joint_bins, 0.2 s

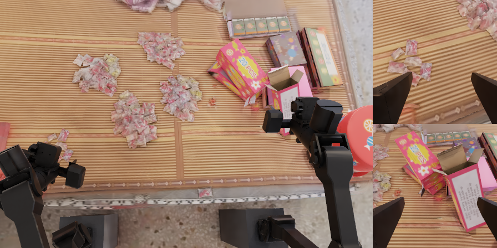R joints 0 71 73 -45 -1 0, 350 -307 254, 73 1 -69, 1 -100 -1, 86. L joints 26 58 44 -51 24 38, 235 350 123, 53 -18 -83, -30 -95 2, 70. Camera 83 90 1012, 28 -12 -95, -3 -99 12

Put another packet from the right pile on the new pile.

done
